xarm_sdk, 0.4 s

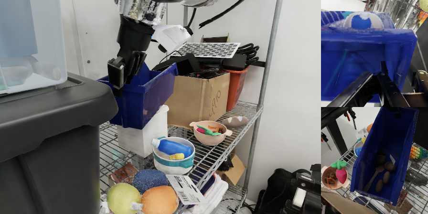R 732 83 253, 37 8 -92, -43 90 -10, 33. Camera 350 344 380, 65 -67 -36, -73 -69 -1
arm.set_servo_cartesian([732.0, 83.0, 252.8, -174.1, 21.7, -152.4])
arm.set_gripper_position(320)

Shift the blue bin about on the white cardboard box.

arm.set_servo_cartesian([726.2, 87.0, 253.9, -176.5, 21.3, -153.6])
arm.set_gripper_position(0)
